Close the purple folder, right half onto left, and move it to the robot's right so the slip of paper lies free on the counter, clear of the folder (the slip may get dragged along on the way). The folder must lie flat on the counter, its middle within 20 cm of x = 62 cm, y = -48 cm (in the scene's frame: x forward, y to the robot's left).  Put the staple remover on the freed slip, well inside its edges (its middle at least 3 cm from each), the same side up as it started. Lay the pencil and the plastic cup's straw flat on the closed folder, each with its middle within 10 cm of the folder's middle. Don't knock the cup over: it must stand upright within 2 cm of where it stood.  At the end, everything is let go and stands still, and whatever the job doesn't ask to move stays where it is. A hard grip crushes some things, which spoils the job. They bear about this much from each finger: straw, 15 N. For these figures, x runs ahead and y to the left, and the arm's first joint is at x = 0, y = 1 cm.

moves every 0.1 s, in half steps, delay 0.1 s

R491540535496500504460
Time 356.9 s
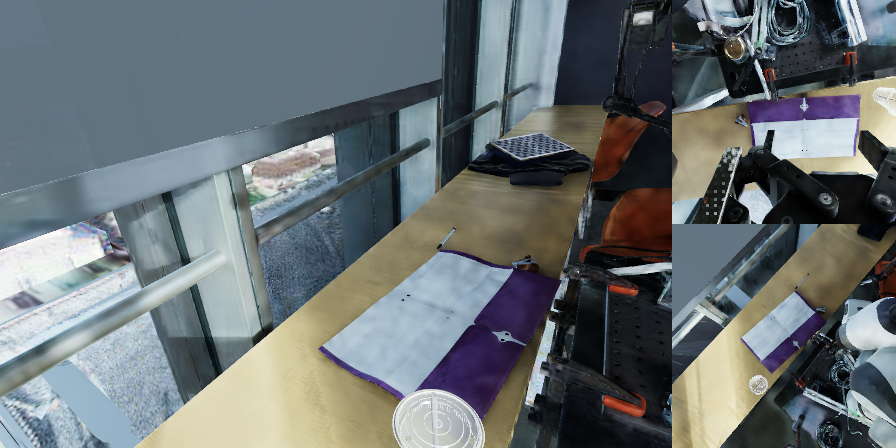C524 R590512375498600498429497429089e676434294

R481580569491498507460
R474618600485496511460
R471640616481496510460
R466646621479496510460
R462644623481496510468
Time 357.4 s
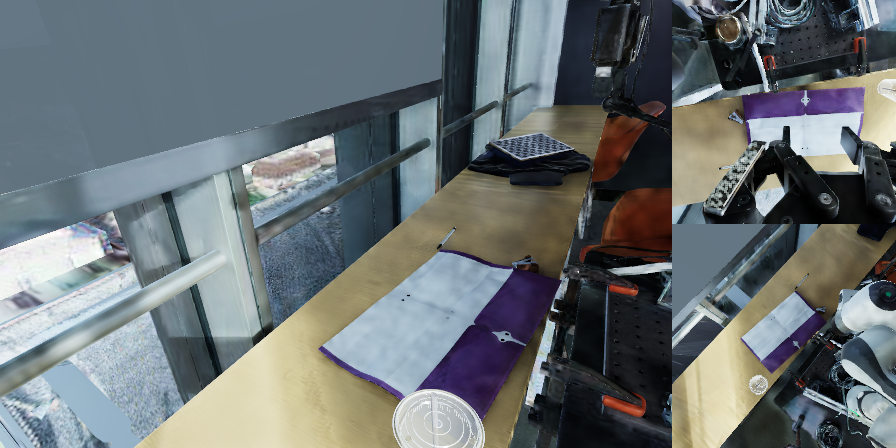C524 R588527388492599492430489429054e667429305

R458636627481496510478
R456632630483496512487
R455632634483494512500
R455636636485494511500
R457640637485494511500
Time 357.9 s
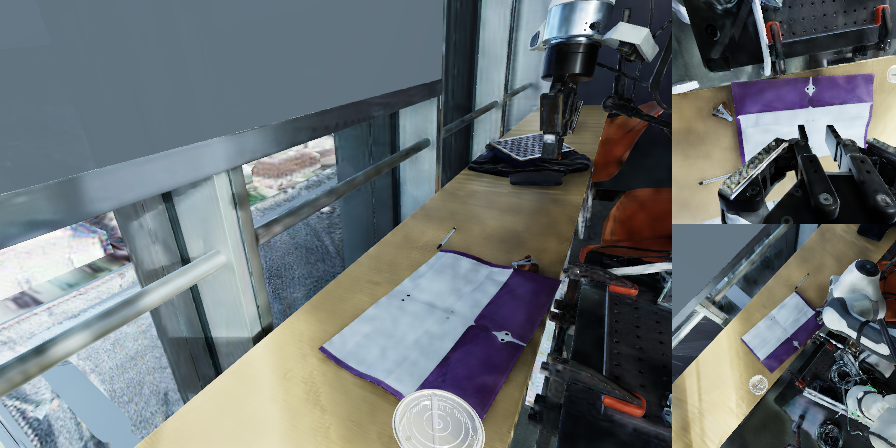C524 R583553408484597480433474430027e644428331

R459646637485494511500
R471652634485494511500
R480656629483494510500
R489656612478494516500
R495654600474494522500
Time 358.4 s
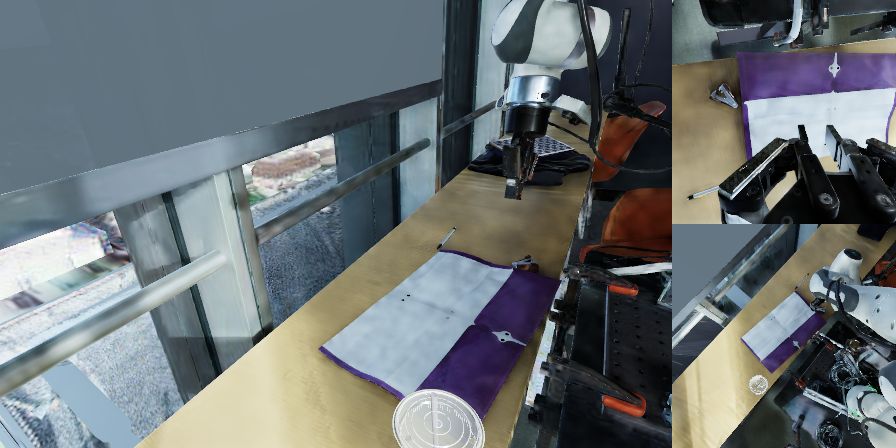C524 R579579428479593471436464432027e621443358

R502652587471496527500
R509648579471498529500
R512636567473498530500
R511622557477498528500
R506594545482498522500
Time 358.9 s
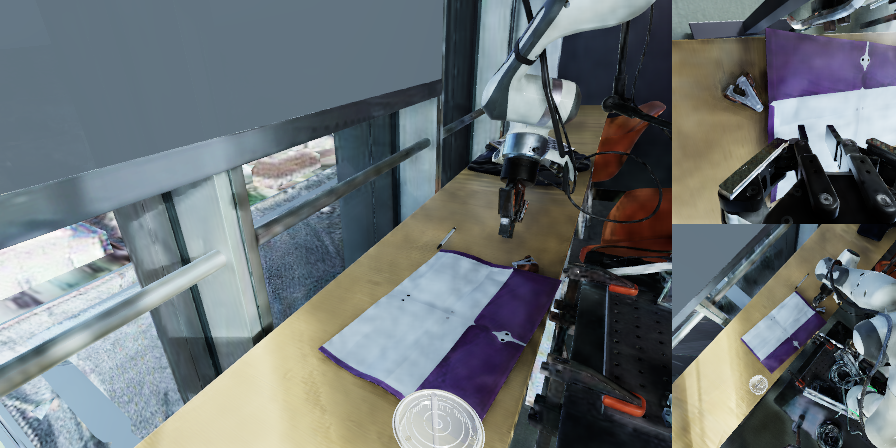C524 R584607440468584456443445439027e618468381

R498570538486500519500
R489536529493500513500
R484512523495500512500
R482496516497498508500
R485488513499498508500
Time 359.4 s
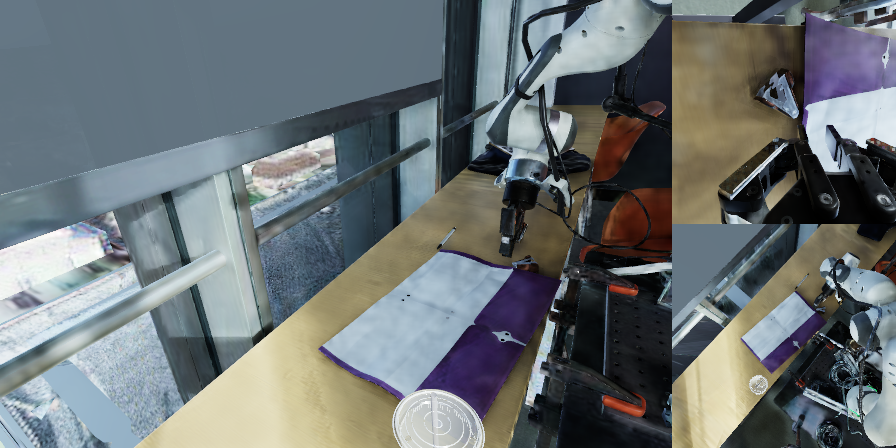C524 R586619443462578450447438443027e622484390

R487488509499500506500
R491492507
R493494505
R498496504
hold
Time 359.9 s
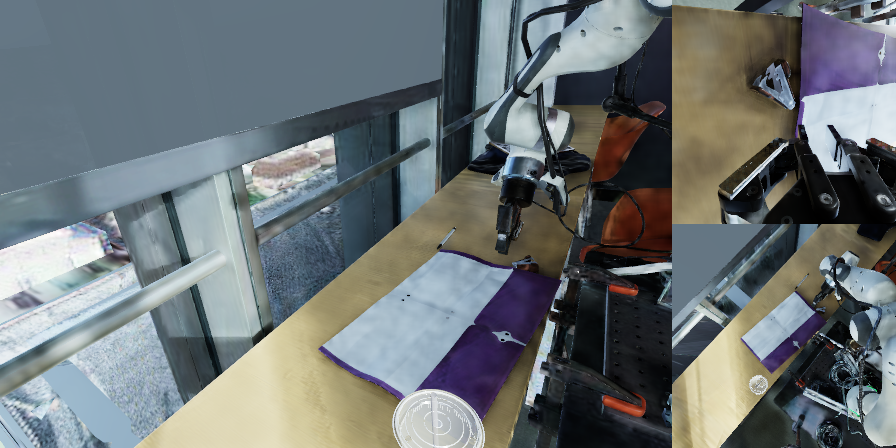C524 R584618445461577450448436443027e622485391

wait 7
R500506500
R500512498
R500514498
R500520500
R500522502
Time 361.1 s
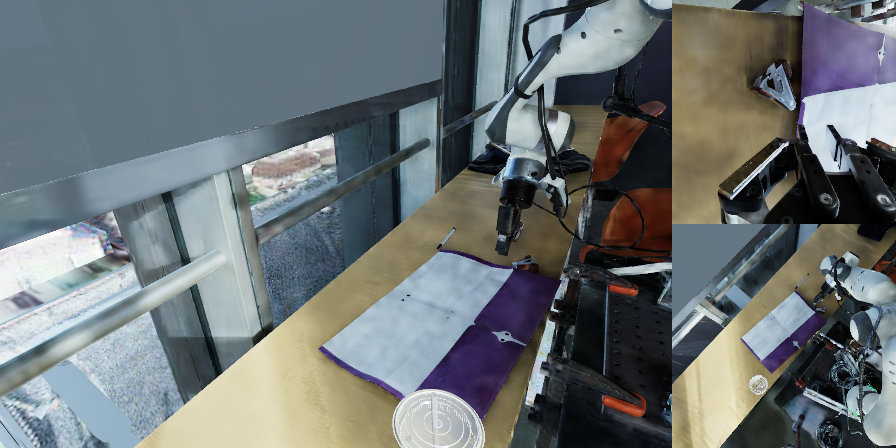C524 R584619444460576449449435444027e623486391

R500520504
R500520504
R501522506
R501518506
R501518506
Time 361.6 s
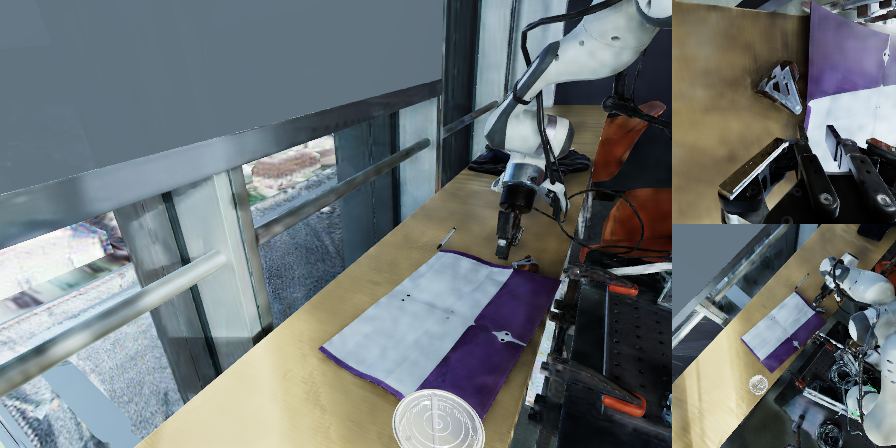C524 R585622444460576448449435444027e623488392

R499518506
R499520508
R499520508
R499522508
R499522508
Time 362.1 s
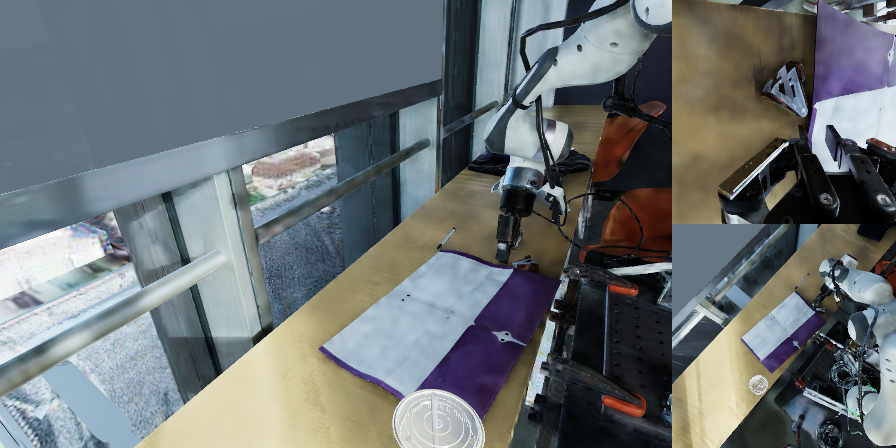C524 R585624444460576448449435444027e623490392

R499522510
R499522510
R501524510
R501528508
R500500500500500500500
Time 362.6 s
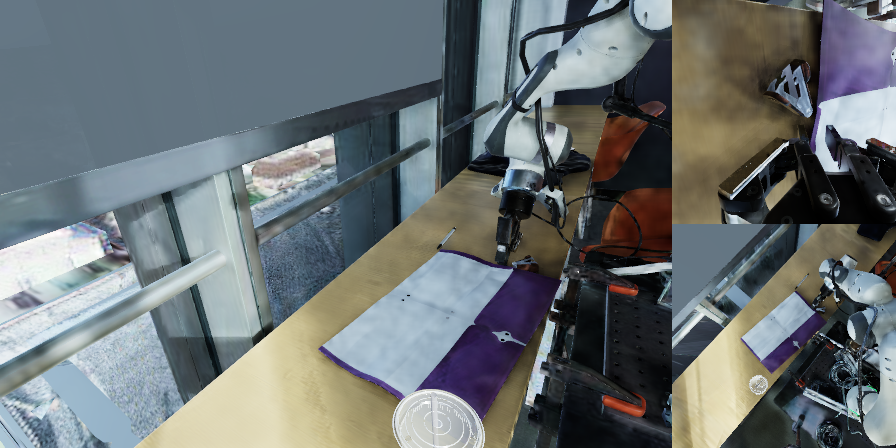C524 R584625444460576448449435444027e623491392

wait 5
R500500498502500498500
R498498496504502496500
R487498485
R479498472
R475486466
R478476462
R481450464
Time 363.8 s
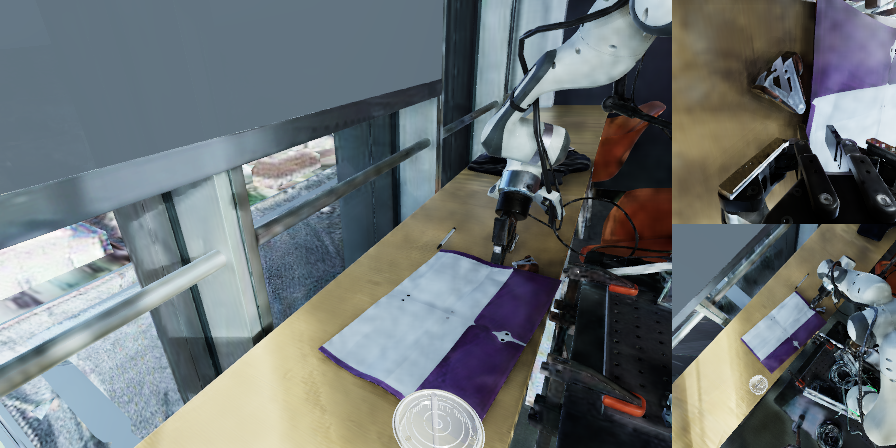C524 R581625442459575448450434443027e622490392

R485424466
R485396466502504496500
R483380462502504496500
R479366450500504496500
R472358437501504494500
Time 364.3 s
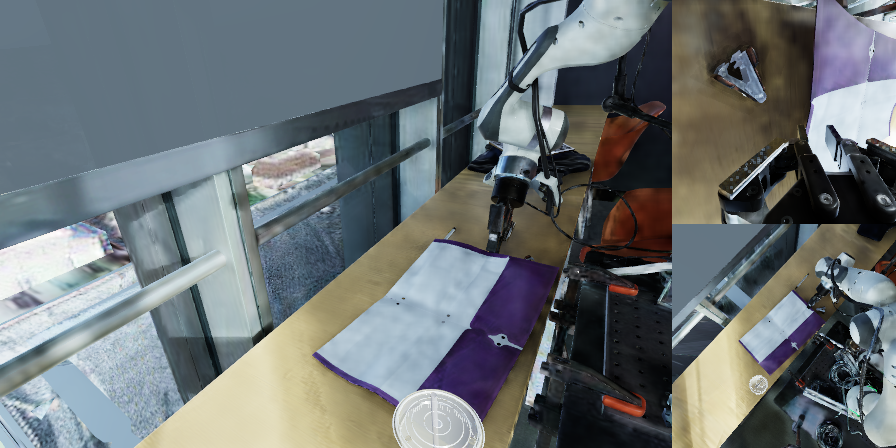C524 R576613440459576449451435442027e621479388

R463358420499504494500
R458360410499502494500
R453370397499502494500
R450380391498504496500
R452406391505506492500
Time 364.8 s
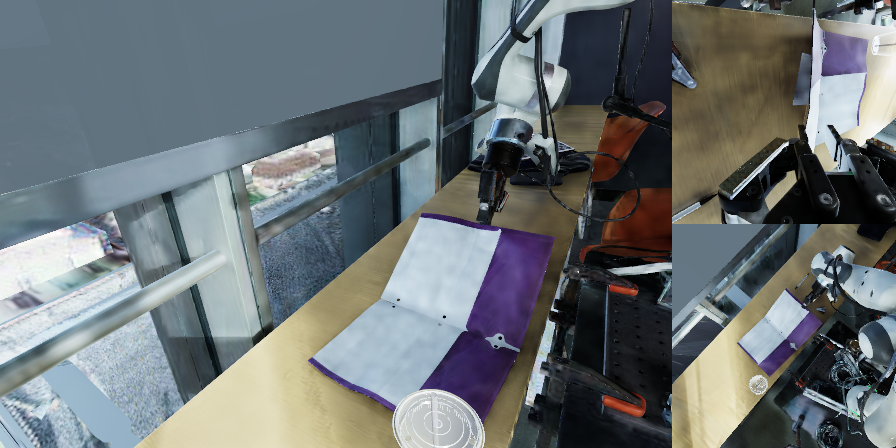C524 R566590431459576449451435442027e620461377

R453428397509506491500
R458450410513508489500
R469468423524508482500
R480480438533510475500
R495486451539508468500
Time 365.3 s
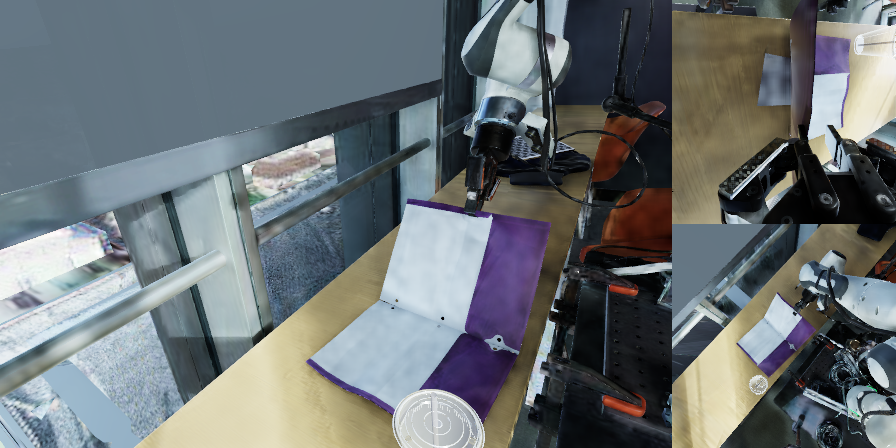C524 R555580418462581455447442438027e619448364

R506488460542506464500
R515488471537506469500
R522488480531506475500
R527490487520504484473
R529492491513504489473
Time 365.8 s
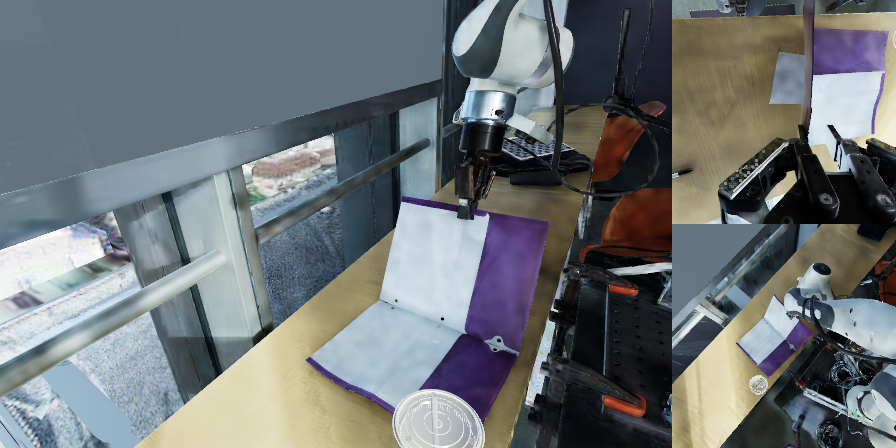C524 R552579413477594474438466429025e617442354

R525492494509504493476
R523492494507504495485
R519492492504504496493
R521494492504504496493
R519496492504504496494
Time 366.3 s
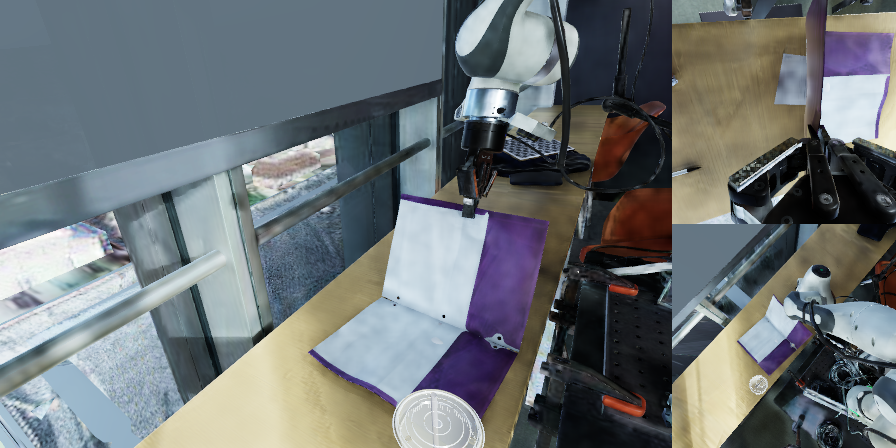C524 R553578413479595477437469429006e617440352

R515500493
R509502495
R502502498
hold
R492484517497496494494
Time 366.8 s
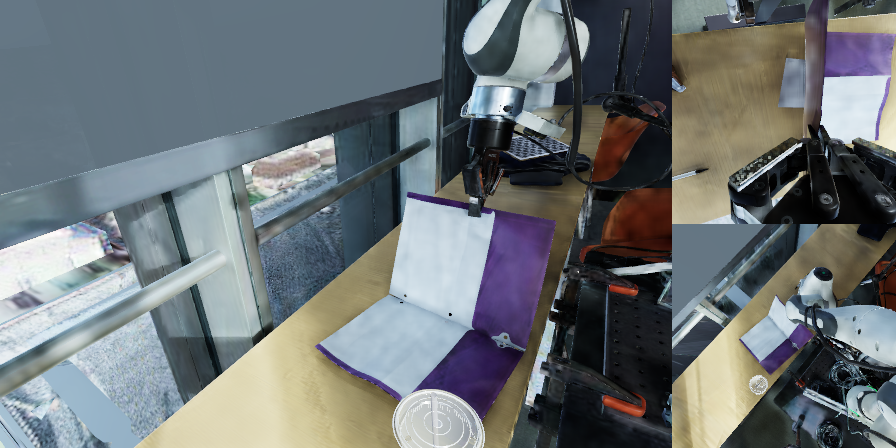C524 R555578412480596480435471430006e618439350

R487466535495494489494
R479448552493492485494
R468438563492492483494
R461436569490492483494
R459440570488492483494
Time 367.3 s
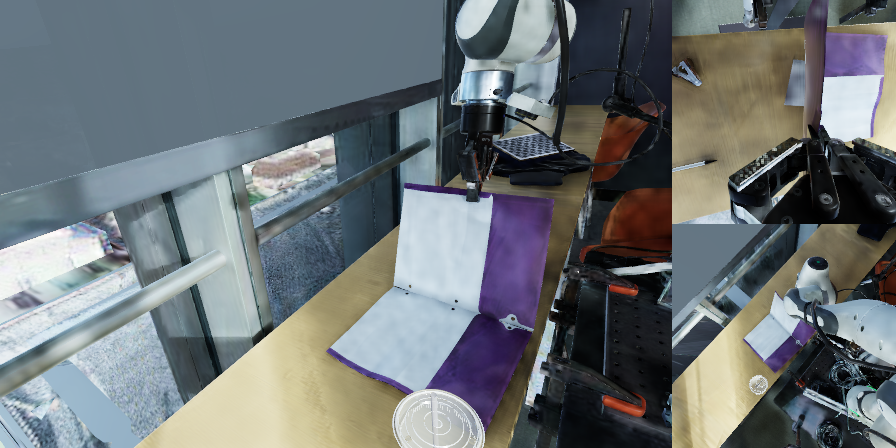C524 R555570417488597478436476427006e618439350

R465462555489496487494
R472484540493498491494
R478500524494498495494
R483504514494498497494
R485502511494500497494
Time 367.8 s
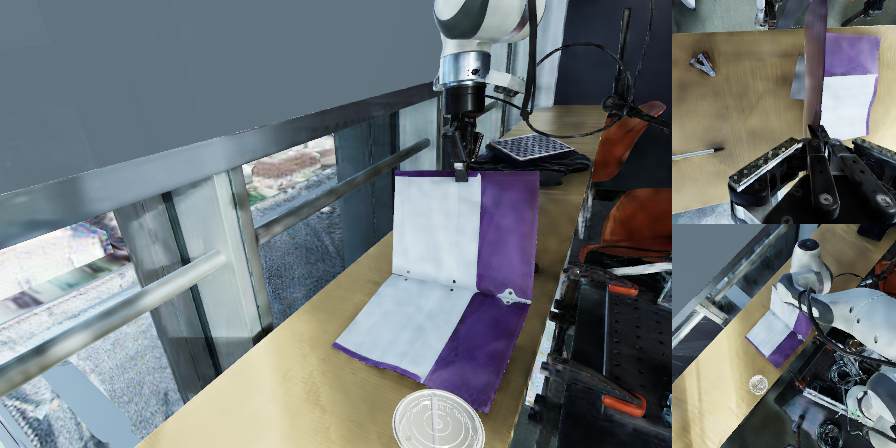C524 R552564424494597476436478426006e615442353

R485498509
R485496511
R487494511
R491494507
R496496504
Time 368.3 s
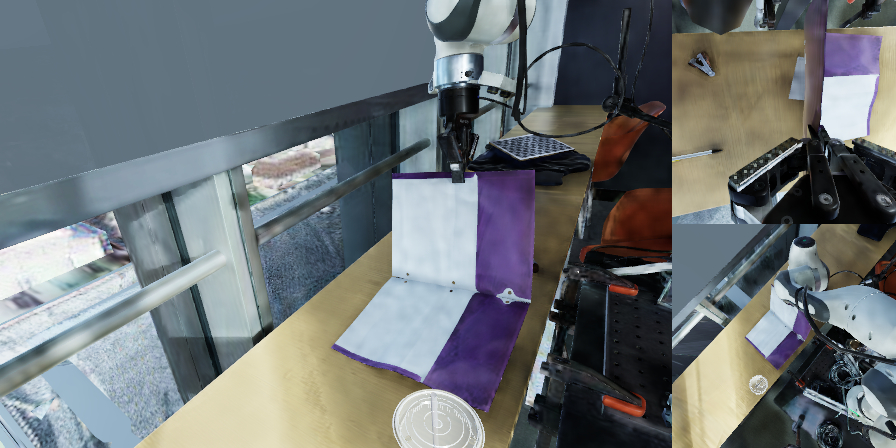C524 R551565425496596474436477426006e613444355

hold
hold
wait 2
R506494541503498494494
R512488584505494488494
R519484622508492481494
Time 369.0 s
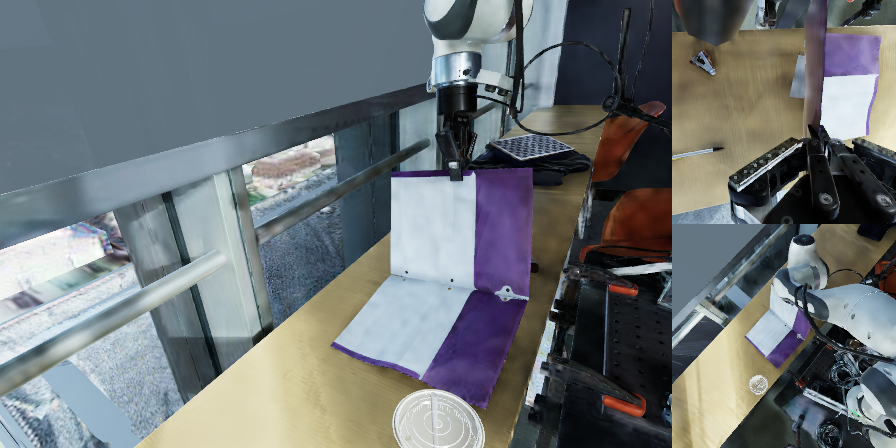C524 R551564427497596474436478426006e612446356

R520486645510490477494
R518490654511490473494
R513494656513488473494
R521500657519486470494
R529506655525486468494
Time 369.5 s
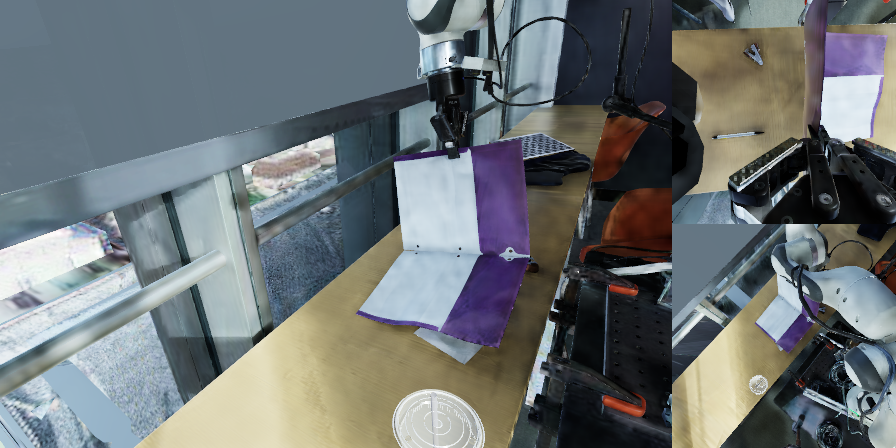C524 R556559451510597479437490423006e607457366

R544512653531482467494
R554514648537480467494
R563514643541480466494
R565514643543478468494
R569518637543478468494
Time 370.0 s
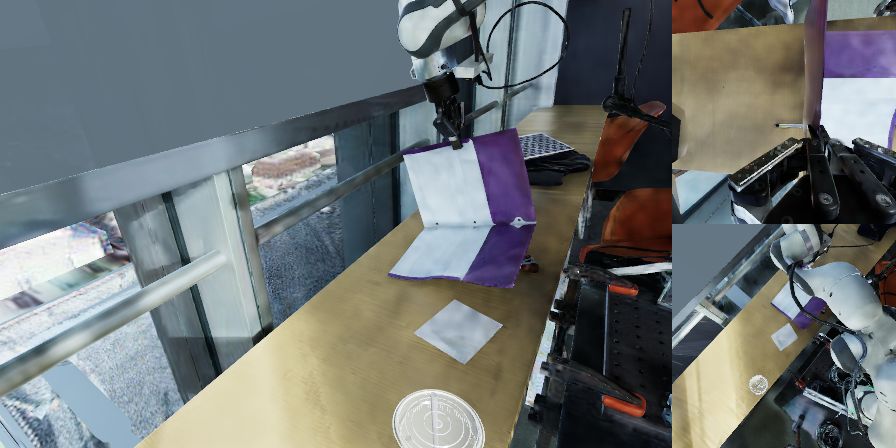C524 R567561477531595500444518419006e603471374

R570524629541478470494
R575532624539480472494
R577536620539482472494
R579540616539484474494
R582540614539484474494
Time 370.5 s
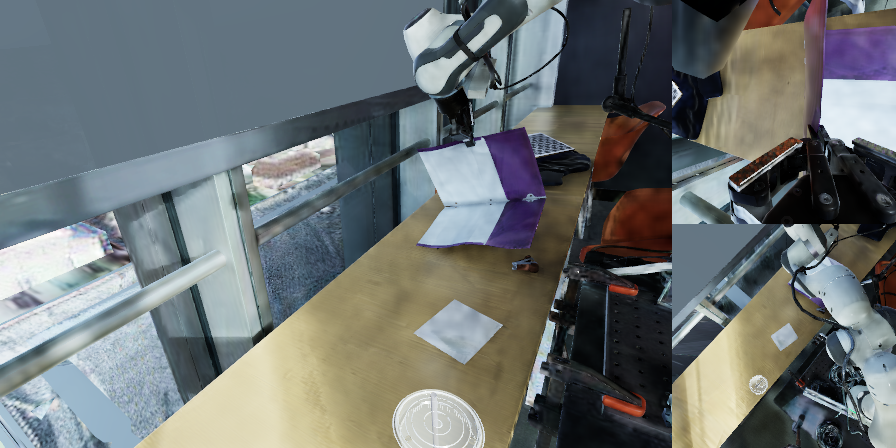C524 R583566500546585525458546422006e602479377

R584554586542484480494
R591566561548486484494
R589584514551488495494
R585592472550488501494
R563584448540490504494
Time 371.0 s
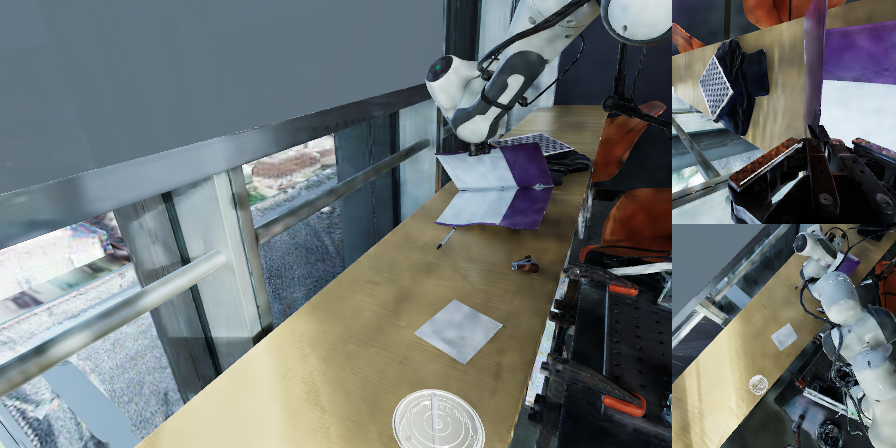C524 R600577516552568552468572438006e599486378

R546570438530492505494
R528556442524494504494
R519548452520496502494
R514540461516496500494
R511532471512494499494
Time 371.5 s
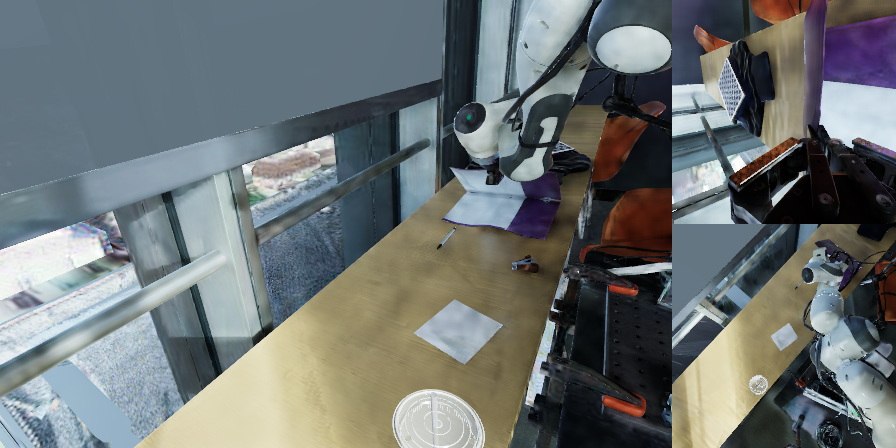C524 R609590508550557565468582452006e590491371

R504534478508494501514
R502536482504494500514
R494556477502494500523
R487574473500494500514
R483592472496494504507
